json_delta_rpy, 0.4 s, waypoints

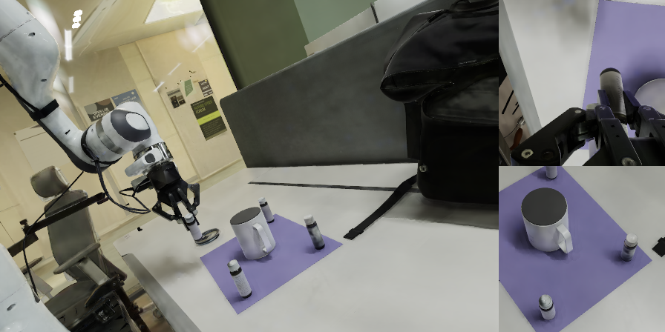R 387 78 124, -1 -27 -96, 99 -11 1, 21. Camera 174 -697 364, 48 85 -20, 76 -52 -38

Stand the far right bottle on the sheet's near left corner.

{"arm": {"position": {"x": 24.6, "y": 38.8, "z": -45.3}, "rotation": {"roll": -17.1, "pitch": 2.6, "yaw": 1.4}, "grip": 0.00}}
